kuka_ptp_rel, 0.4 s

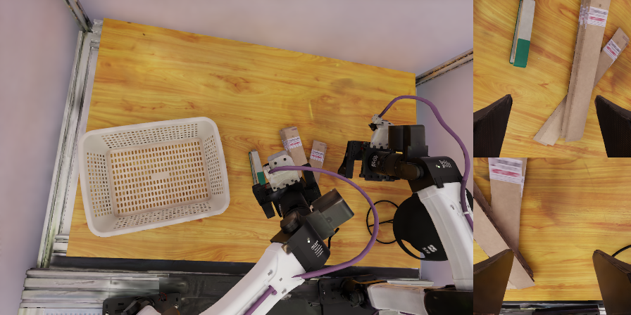R joints 3 104 87 -60 2 7, 358 -292 122, 22 -3 -97, -7 -100 1, 84. L joints -55 112 104 -55 -28 -76, 314 -51 175, 61 -6 -79, 36 -87 34, 84. Camera 302 198 827, 13 -19 -97, -2 -98 19

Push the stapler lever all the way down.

R: GRIP(85.2)
L: PTP_REL {A1 0.02, A2 0.07, A3 0.08, A4 -0.10, A5 -0.01, A6 -0.02}
L: GRIP(85.2)
